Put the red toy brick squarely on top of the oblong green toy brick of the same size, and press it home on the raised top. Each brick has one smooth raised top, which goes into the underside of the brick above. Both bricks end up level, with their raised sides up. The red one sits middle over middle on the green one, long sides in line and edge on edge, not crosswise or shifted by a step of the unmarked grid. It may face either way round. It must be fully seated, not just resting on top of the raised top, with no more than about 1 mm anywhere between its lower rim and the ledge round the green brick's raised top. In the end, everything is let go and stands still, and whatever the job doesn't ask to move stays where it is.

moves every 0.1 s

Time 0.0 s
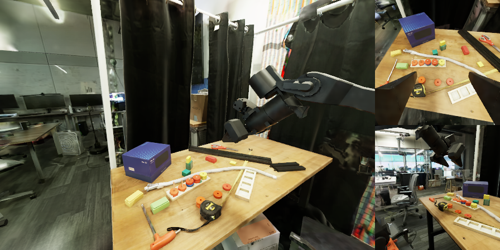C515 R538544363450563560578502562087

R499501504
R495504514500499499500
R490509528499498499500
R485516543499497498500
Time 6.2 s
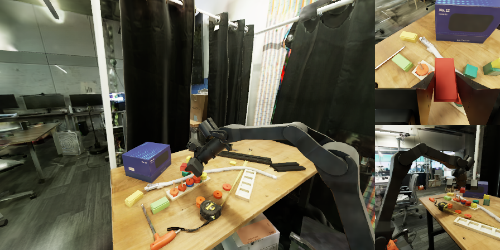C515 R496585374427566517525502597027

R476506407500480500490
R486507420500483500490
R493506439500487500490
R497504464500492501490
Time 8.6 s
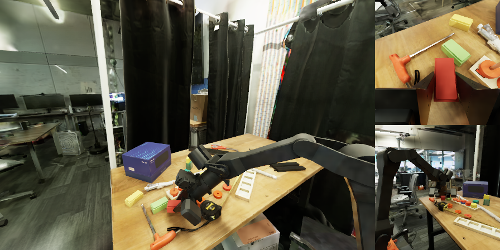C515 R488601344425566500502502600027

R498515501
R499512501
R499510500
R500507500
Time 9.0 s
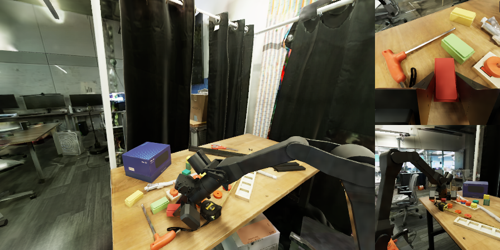C515 R487606345425566500502502600027

R500506500
R500505500
R500504500
R500502499500499500517
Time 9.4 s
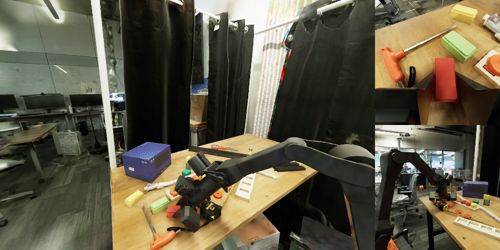C515 R487607345425566500502502600027

R500501499500499500517
R500501500500500500516
hold
hold
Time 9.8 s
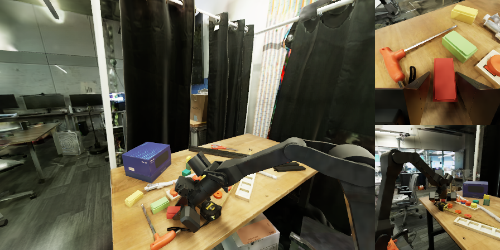C515 R487607344425566500501502600041

hold
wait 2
R500490500
R500480500
R502475500
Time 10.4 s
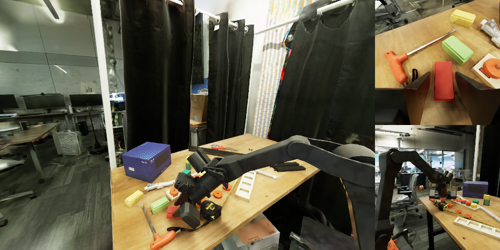C515 R487603344425566500501502600041

R503474501
R503476501500500501538
R503478500501500500538
R502486499501500500524
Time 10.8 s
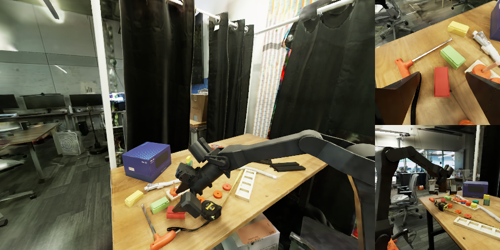C515 R488595345425566500502502600079

R501494500
hold
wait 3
R500501500499501500500
R499501500498502499500
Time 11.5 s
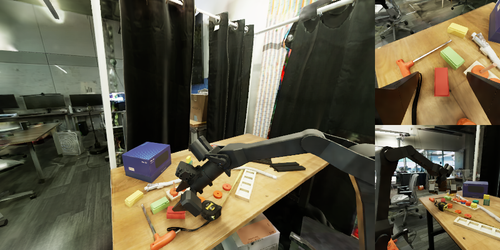C515 R488594345425566500502502600080

R498503500496505497500
R496503500494508495500
R496504501492511494500
R496505501490514493500
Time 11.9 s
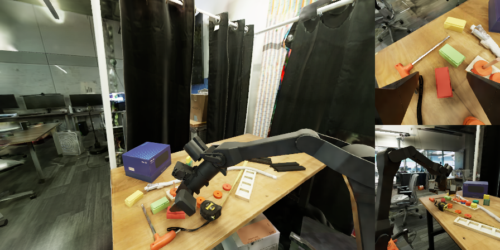C515 R487595345430571503514510598080

R496505501490516492500
R496506500490518491500
R496505499490520490500
R497505499490522490500
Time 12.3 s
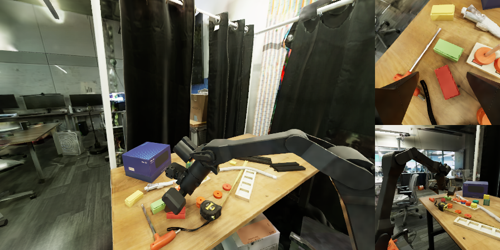C515 R485598345441581509540519589080

R498504499491523490500
R498505498493524490500
R500503497494525490500
R501502496495525490500
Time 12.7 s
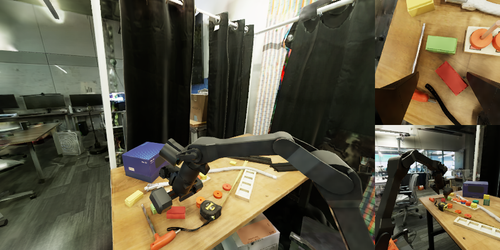C515 R485600345458589518570519569080

R502501497497525491500
R502500497499525492500
R503499497501525493500
R503498496502524494500
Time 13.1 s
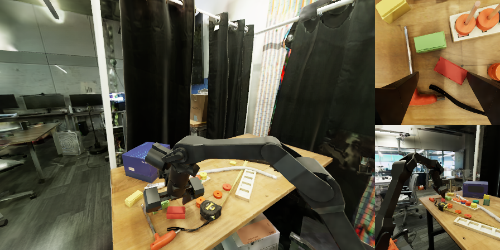C515 R486600345477593529590510541080

R504497496504522494500
R504495496505520495500
R503495497505519497500
R503495497505517498500
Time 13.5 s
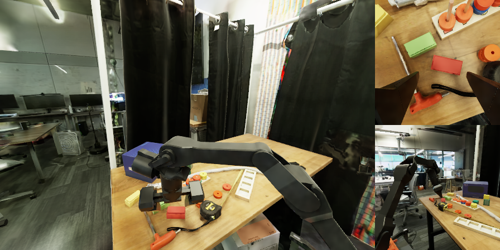C515 R488598344492592539599502516080

R504495498505514498500
R503496498505512499500
R502496498505510500500
R502497499504507500500
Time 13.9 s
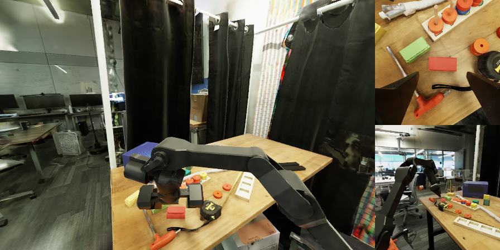C515 R489597344499589546600500502080

R501498500502504500500
hold
hold
hold
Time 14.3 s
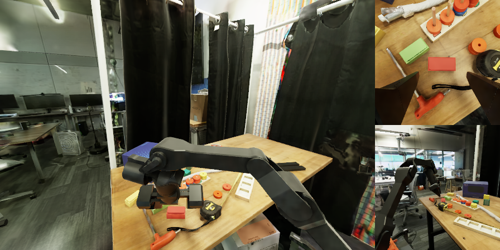C515 R489596344501588547600500499080

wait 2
R500506502
R500511505
R500514506
R499512506
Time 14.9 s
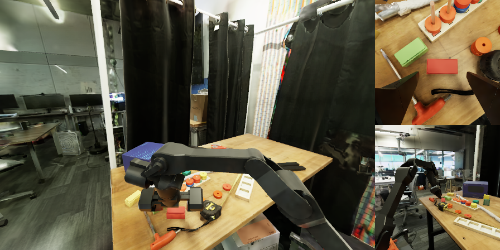C515 R490601345501588547600500498080

R500512506
R500514505
R500514505
R500510504
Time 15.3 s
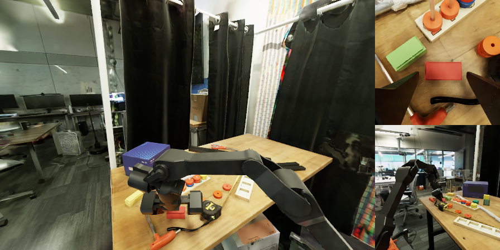C515 R490605347501588547600500498080

R500508504
R500510505
R500509504
R500507503
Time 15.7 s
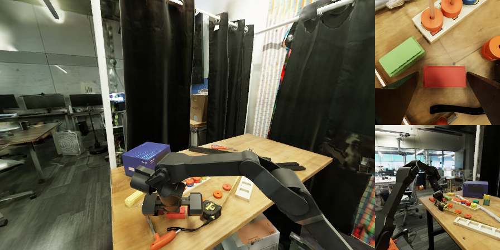C515 R490609349501588547600500498080

R500504501500501499460
R500501500500501500460
R502502500500500499460
R501502500500500499460
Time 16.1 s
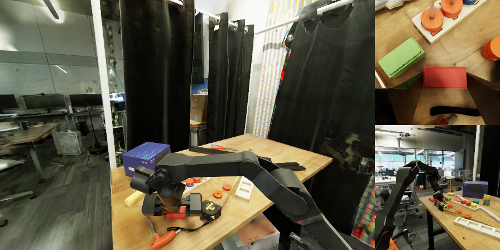C515 R490609350501588548600500497059

R500501500500500499460
R500501499499500500460
R500495499
R500489500
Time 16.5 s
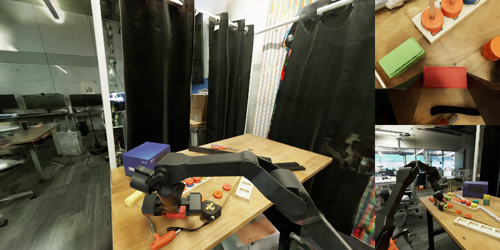C515 R490608349502588547600500497059

R497481501500492500490
R493475502501484500490
R489479503501481500490
R487484503501481500490
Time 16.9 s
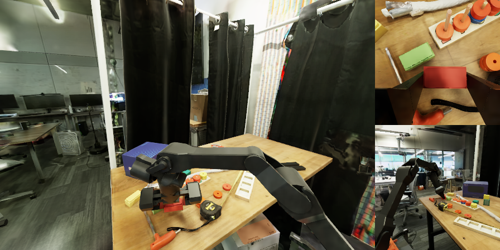C515 R486601350493588547598499517059

R488492502501484500490
R490494502501487501490
R492496501501489501490
R493497501500491500490
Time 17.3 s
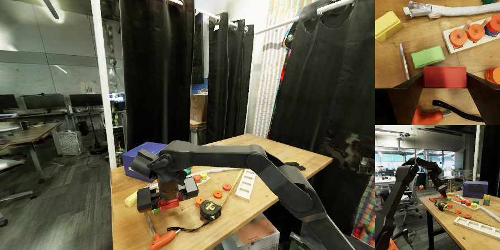C515 R482600350484588545594499535059

R493496501500492500490
R494496502500493501490
R494498501500493500490
R495499501501494500490
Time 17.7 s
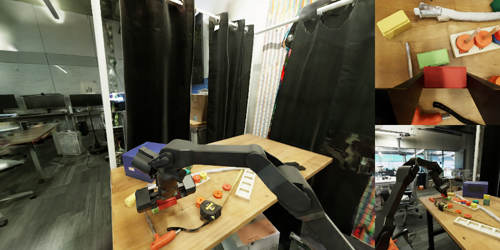C515 R480600351481588543591499542059

R495497501501494501490
R496498500500494500490
R497497500500496500490
R497497501501496501490
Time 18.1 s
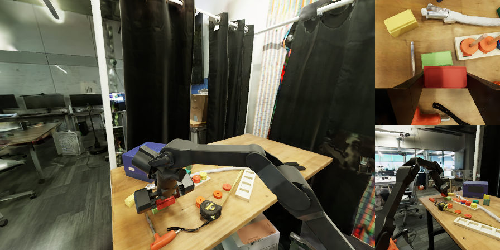C515 R479599351478588542587499549059

R496498501501495500490
R495498501500495500490
R495497501500495500490
R495498501500494501490
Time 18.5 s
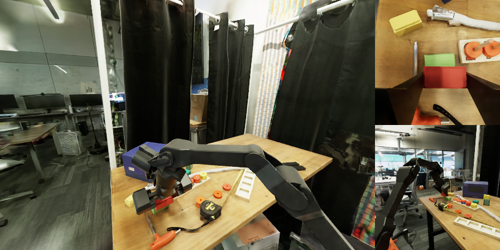C515 R477600351475588540583499555059

R495498501500494501490
R496498501500495500490
R498496501501497500490
R499498500
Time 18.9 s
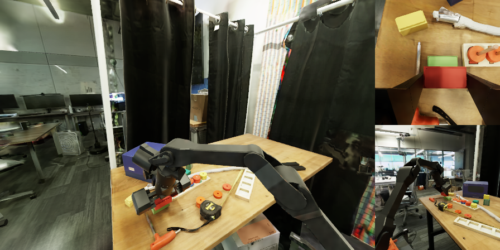C515 R476600351472588538580499560059

hold
R499497500
R499497500
R500498500
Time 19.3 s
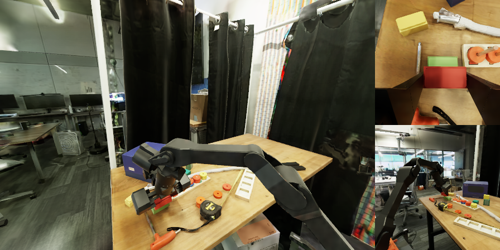C515 R476599351472588539580499560059

hold
hold
hold
R497501504
R495501508499500500490
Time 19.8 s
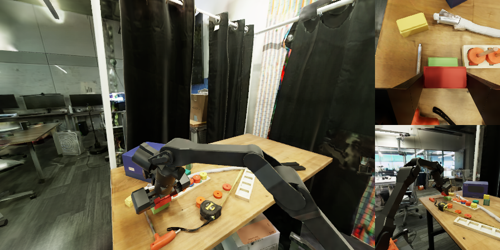C515 R475599352472588539580499560059

R493501509
R496501506
R497503505
R497506504
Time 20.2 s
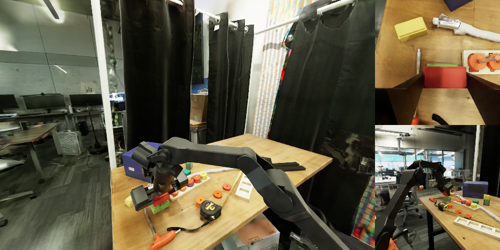C515 R473600355472588538580499560059

R496507504
R497504504
R498503502
R500503500
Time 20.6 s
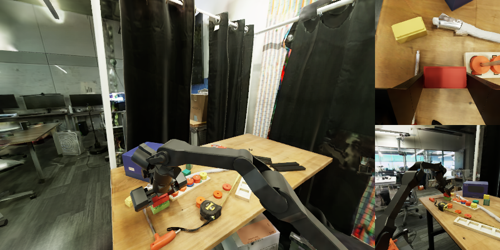C515 R472602356472588538580499560059

R500503499
R500504500
R500502501
R499503500
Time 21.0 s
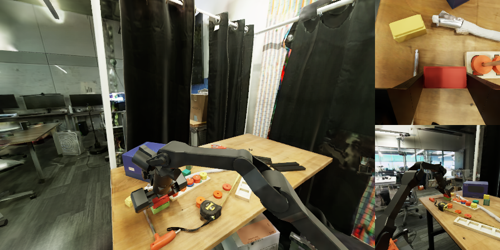C515 R473603356472588538580499560059

R499504500
R500505499
R500505499
R500507500
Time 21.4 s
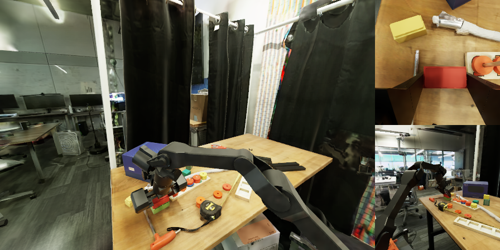C515 R472603356471588539580500560059

R501508500
R501507500
R500508499
R500508499
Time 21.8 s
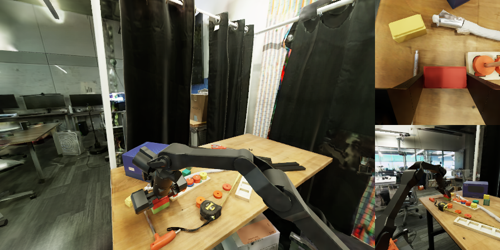C515 R472604356471587539580500560059

R501509499
R500510499
R500511499
R501511499
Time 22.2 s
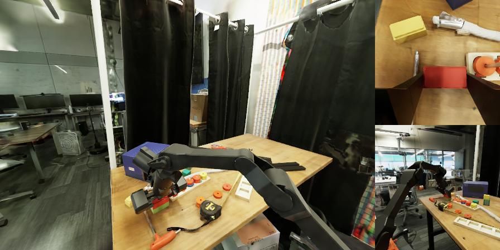C515 R472604356470587540580500560059

R501509498
R502509498
R502509499
R502510499
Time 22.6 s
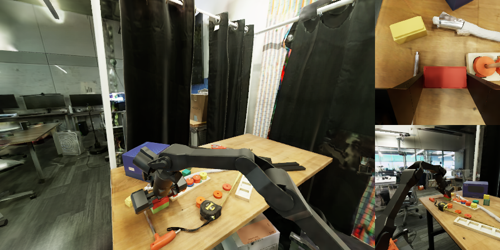C515 R472604356470587540580500560059

R501510498
R502509499
R502510499
R501510498
R501509498
R502509499
R502509499497499497490
R502509499496499496490
R501508499497500497490
R501508498497500497490
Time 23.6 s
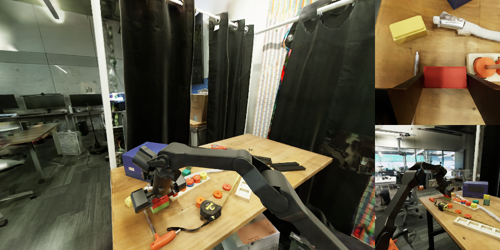C515 R472604357471588538580500561059

R502502498499500499490
R502494498502500500490
R502497498501500500522
R501500499500500500522
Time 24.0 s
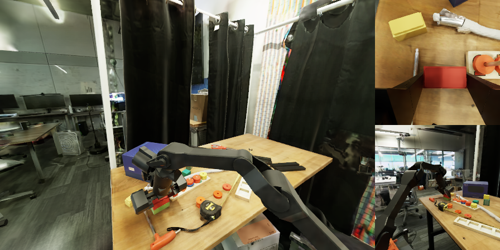C515 R472604356472588538579499561069

R500501500500500500521
hold
hold
hold
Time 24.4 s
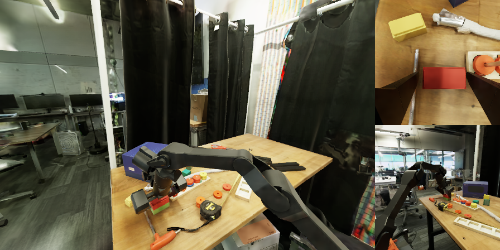C515 R472604356472588538579500561080

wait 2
R502493498
R503484496
R510467490
R516456485
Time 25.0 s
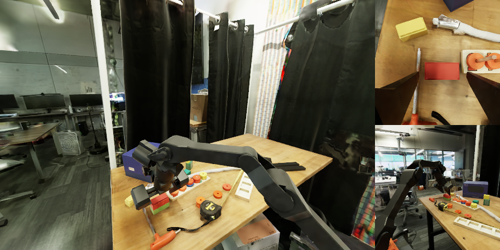C515 R474599354472588537579499561080

R521453482501500501500
R522455482501500502500
R513474489
R504491496
